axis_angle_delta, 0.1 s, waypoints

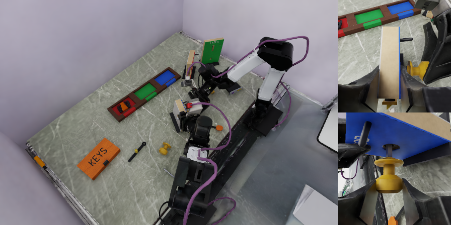R 223 -45 84, 5 95 -30, 55 -27 -79, 40. L 241 22 131, 86 -46 -21, -47 -88 -1, 30. Camera -47 446 939, 36 -41 -84, -75 -67 0

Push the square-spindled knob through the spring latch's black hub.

right position: 1.6 1.5 0.3; rotation: -0.32 -0.01 -0.95 1.3; gripper: 3.4
left position: 0.0 0.0 0.0; rotation: 0.64 0.18 0.75 0.5; gripper: 0.0
